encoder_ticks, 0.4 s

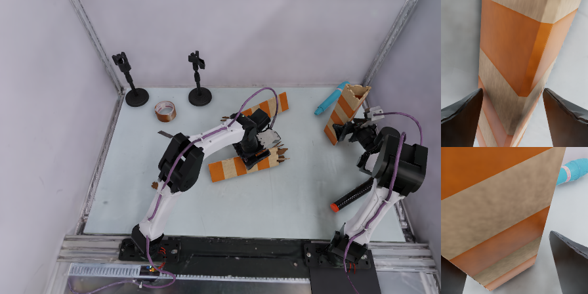R joints -25 118 48 64 -45 -2, 478 -405 96, 94 33 -7, 33 -94 -3, 85. L joints -43 132 109 -54 4 18, 339 -18 39, 13 -21 -97, -88 -48 -1, 66. Camera -184 21 963, 53 6 -85, 4 -100 -4
1759,3390,2594,2777,1532,2026,85,1559,3549,3287,1430,2090,2249,66

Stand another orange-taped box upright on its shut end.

1759,3390,2594,2777,1532,2023,86,1558,3553,3267,1450,2087,2200,82
